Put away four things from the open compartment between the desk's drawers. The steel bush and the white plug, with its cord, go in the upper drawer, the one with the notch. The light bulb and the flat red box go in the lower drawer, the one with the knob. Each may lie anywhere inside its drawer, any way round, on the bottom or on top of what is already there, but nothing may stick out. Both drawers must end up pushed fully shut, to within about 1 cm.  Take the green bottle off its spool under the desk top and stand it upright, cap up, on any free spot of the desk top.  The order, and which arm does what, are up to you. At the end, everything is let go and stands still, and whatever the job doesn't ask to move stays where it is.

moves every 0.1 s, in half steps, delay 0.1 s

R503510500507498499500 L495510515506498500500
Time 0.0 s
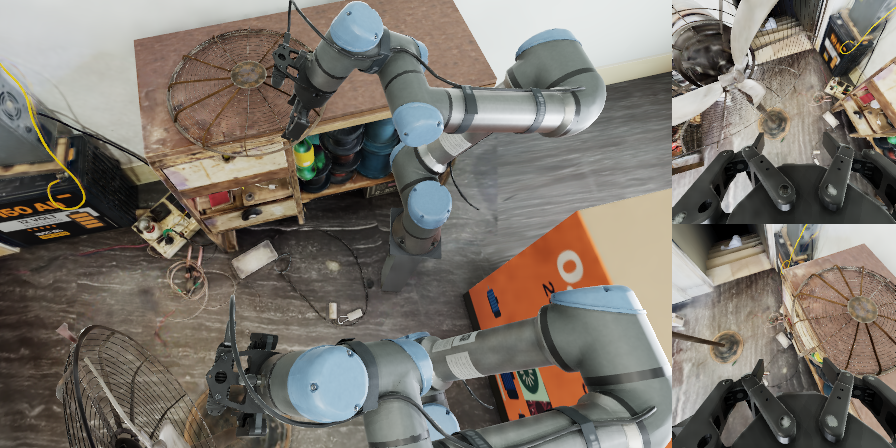C567 R469681389451587506510499599088 L455679250448586501506503600088

R506518500513496496500 L491518528513494499500
R513540499527492491500 L480540560526490498493
R518552499536490488500 L471552580535486497493
R526570498548486484500 L465570605545482495487
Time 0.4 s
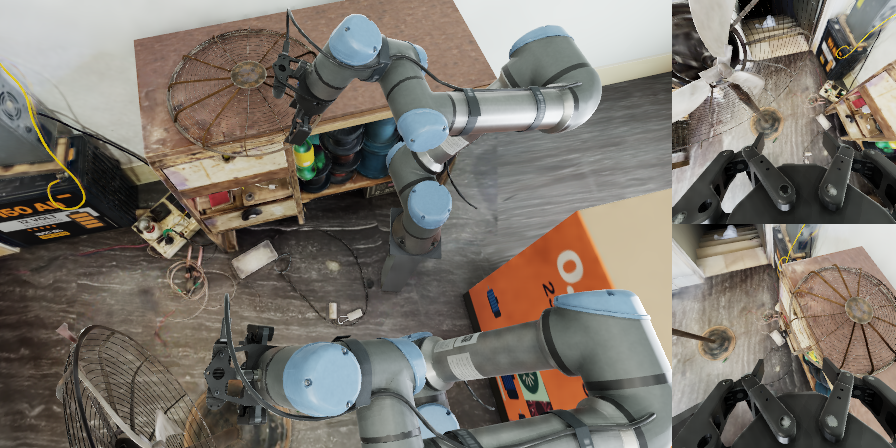C567 R471686389454588514507488599088 L453684257449586507501492600085

R527576499554484481500 L462572614550480494493
R527584502557482476493 L463578621551480493487
R527586505554480473493 L462576622553480491493
R527588510549480467491 L463574621553478488486
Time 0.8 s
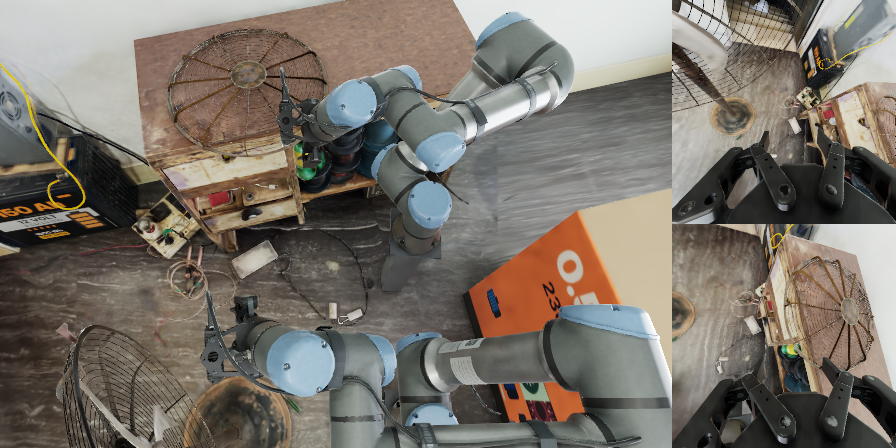C567 R475700389463584539493456589084 L446697278450582527488462592071

R524588513546480461500 L462572622553478486493
R521588519542482454494 L465570625551478481486
R519586520538482450500 L466570627551478478493
R518584524532482447494 L468568628552478473486
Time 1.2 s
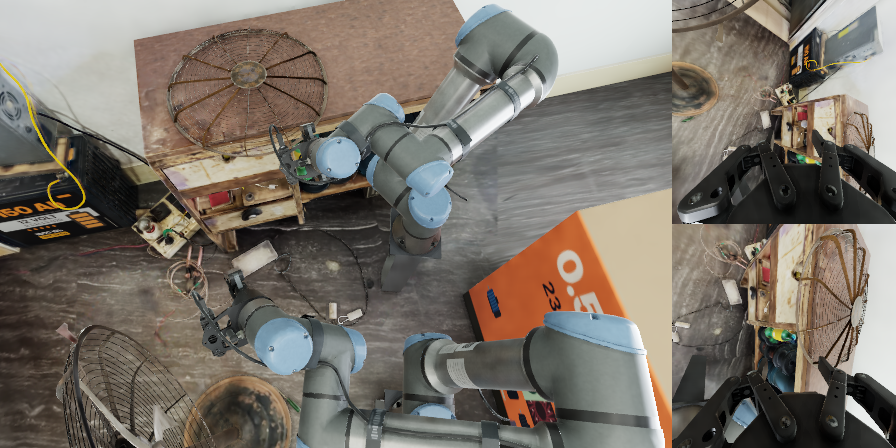C567 R480716391477578558469437571076 L439710300452574547472437572057

R518582527528484445500 L469566627552478470492
R516582529527484444494 L469562629552480464485
R515582527530484444500 L469560629553480463492
R513582531530482444494 L470556631553482457485
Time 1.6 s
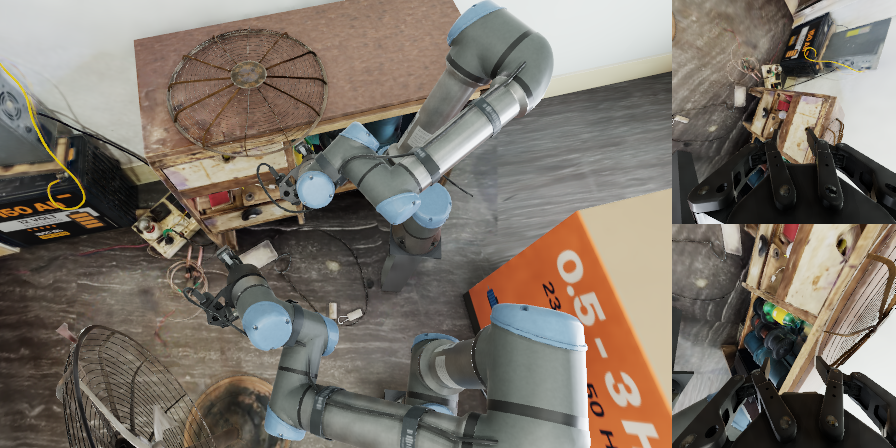C567 R483731396496570571440441555070 L433722324458565564449425543043

R512582536529480447500 L472554632555482456492
R508582545528476448495 L473550634555484450485
R503580552527472450500 L473550634555484447492
R496578565525466451495 L473548634556486443485
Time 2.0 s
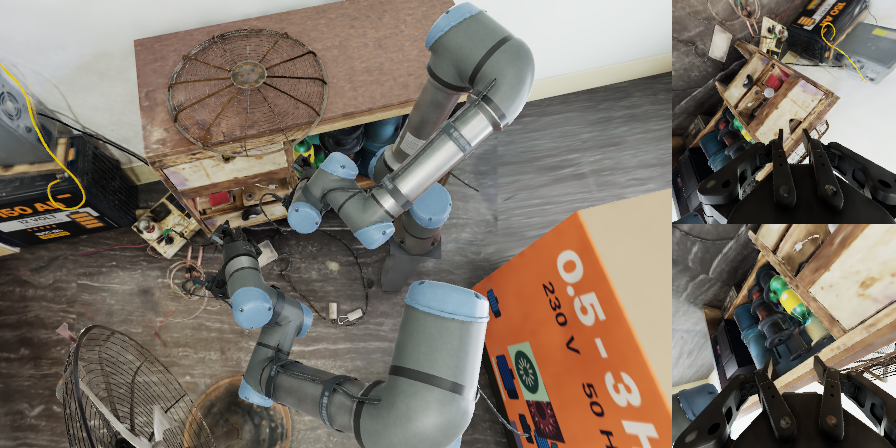C567 R484746403507555583417457535064 L428731348467551580425434511028

R493578571522460454500 L474548635556486440492
R488576580521456458500 L476544631555488442485
R487574585518452461500 L477544630554488443492
R484564579515456466500 L479540614548490452487
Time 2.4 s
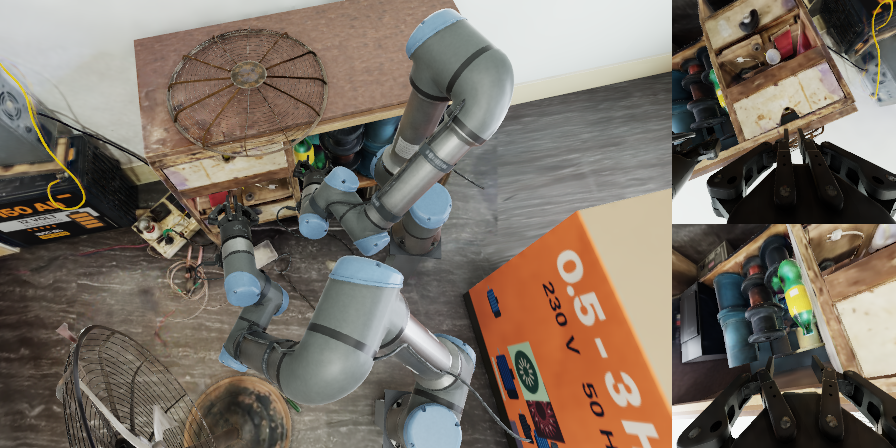C567 R483760416498542591402480507060 L423739372474530592407467485012

R486556572513460471500 L481536604543490456494
R489540552510472479500 L486526575530494468492
R495528538507480485500 L490520554523496475500
R497512517503492492500 L495510524510498490500
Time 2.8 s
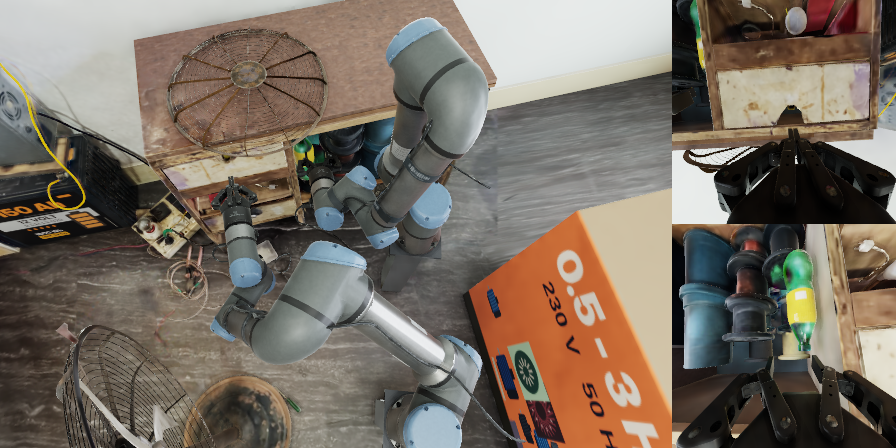C567 R480770428484536592401498483060 L420745389475513596403497475002

R500506508 L497506511504498496500
hold
hold
hold
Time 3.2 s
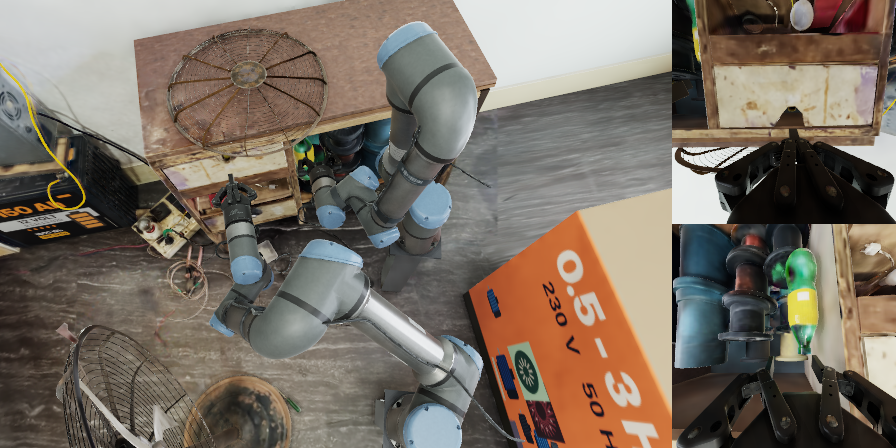C567 R480771430482536592402501481060 L419746392474511596403500474000

hold
R494502511497494500500 L500500508
R487504524494490500500 L497500514
R485504534494486497500 L492502527
R484504532494486497500 L489502535
R487504532494486497500 L486502544503500500500
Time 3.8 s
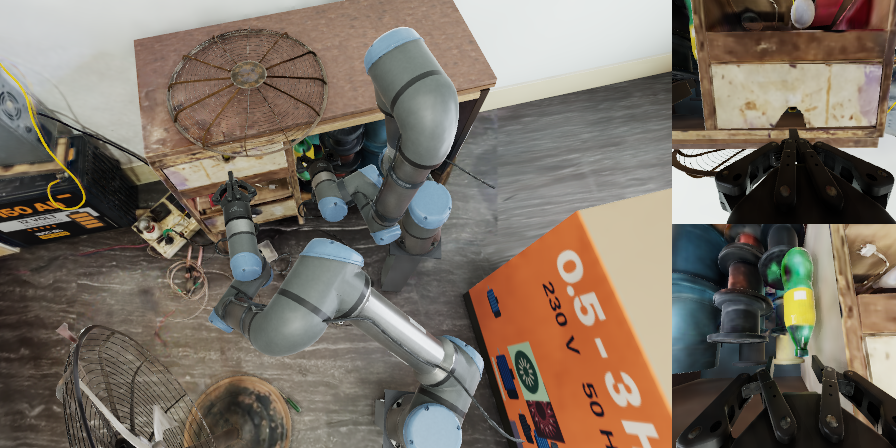C567 R478772434477539589403500475060 L419746395474511596403501474000

R487504532494488497500 L486502546
R487506532497486497500 L485504545
R484506532497484497500 L489504544
R481506535500482500500 L489502538
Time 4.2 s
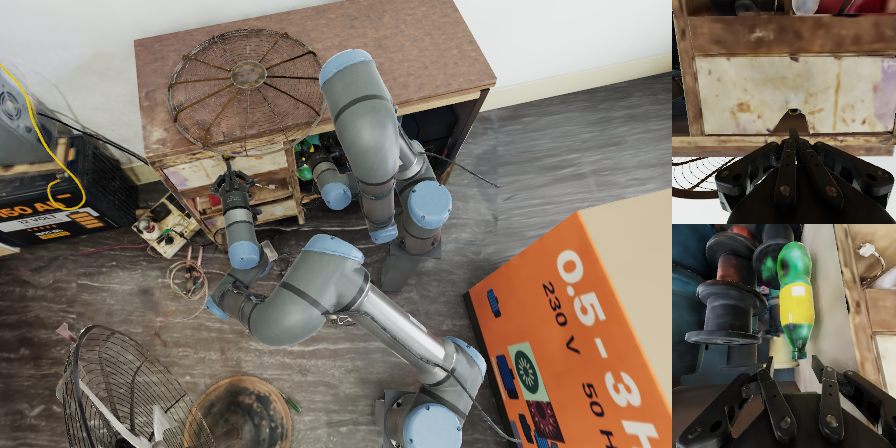C567 R475772439470542586406500467060 L416746403474510596403501474000

R478504535501480501500 L491502537
R477506536507476502500 L489502532
R474506539510474502500 L491504531
R477506536508480503500 L492504524
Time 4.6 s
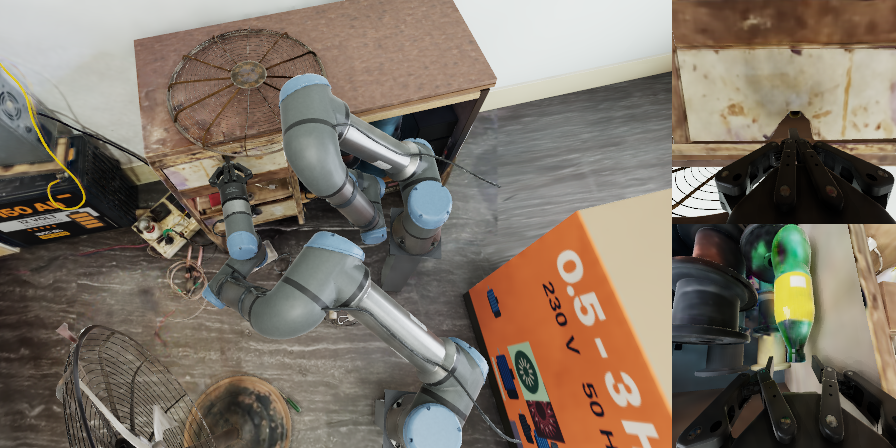C567 R471773446458540581411500454060 L415747409474510596403501474000

R479504534507486504500 L494504520
R485502517504494502460 L497502511501500501540
R490502507503496500460 L498500507501500501540
R492500494500500500460 L500500500501500501540
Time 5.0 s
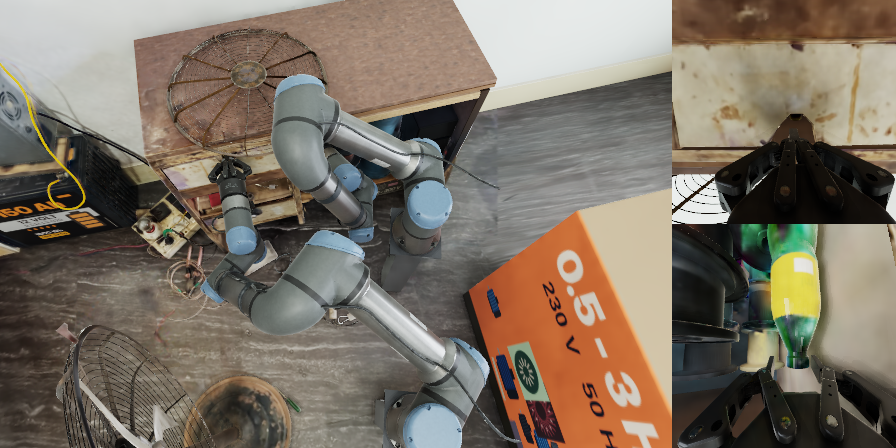C567 R467774451450536579415500447050 L414747413474509596403501474008

R492500494500500500460 L500500500500500500540
R493500496500500500467 L500500500500500500527
R496500498500500500468 L500502500500500500520
R497500500500500500467 L500502500500500500520
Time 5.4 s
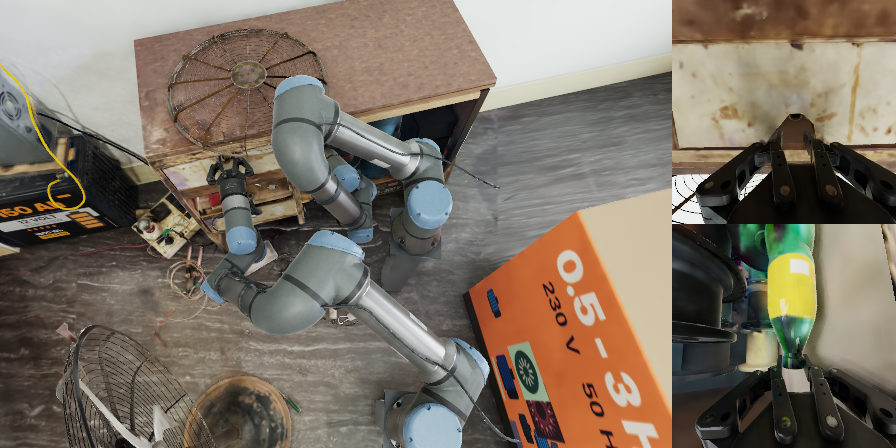C567 R466774450451536579415500447033 L413747413474509596403500474035

L500502500500500500520
L500502500500500500520
L500502500500500500520
R505486487 L500502500500500500520
R512472478500504500490 L500502500500500500520
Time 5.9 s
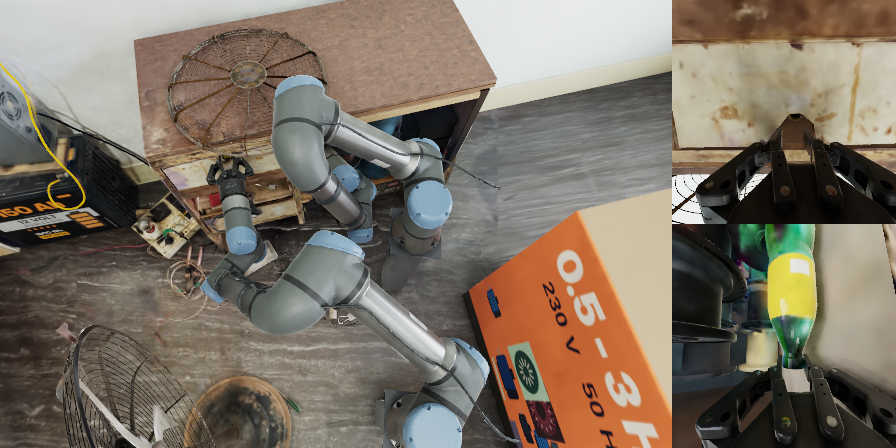C567 R466774450451536579415500447033 L413747413474509596403500474035

R525472460500516500490 L500502500500500500520
R532482453500528500490 L500502500500500500520
R532492455501528501490 L500502500500500500520
R526490467500522503490 L500502500500500500520
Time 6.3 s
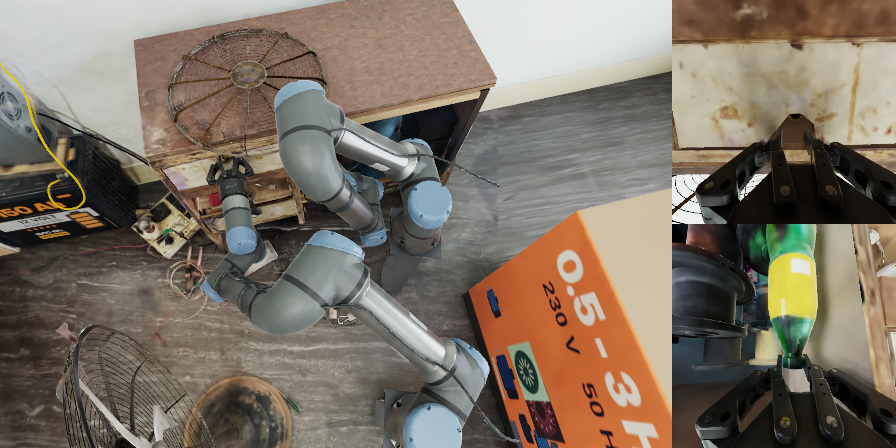C567 R471770443460536584410501457033 L413747413474509596403500474035

R519496476501518501490 L505502485500500500520
R517494478500516500490 L509502469500500500520
R515496481501516501490 L518502438500500500520
R516494482499514501490 L522500421500500500520
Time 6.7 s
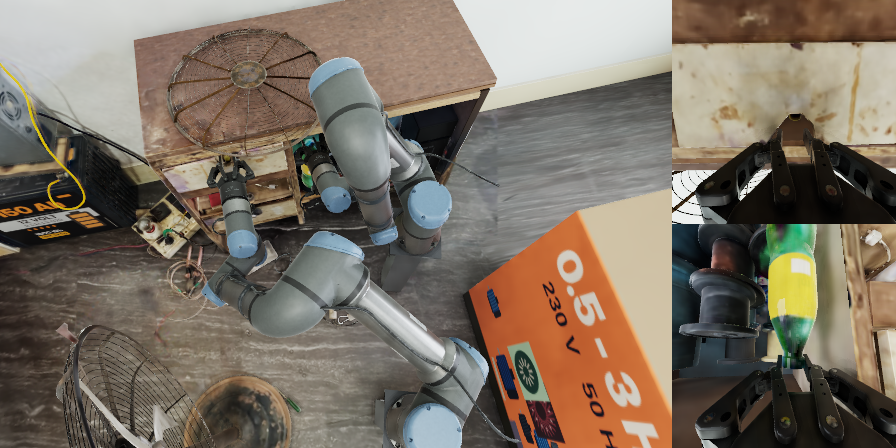C567 R475770439471536589405501468033 L414747409474509596404500474035

R515496481500516503490 L526500406499500499520
R516496479499516501490 L526500406499500499520
R519494476501518501490 L528500404500500500520
R522492474500520500490 L528500404500502500520
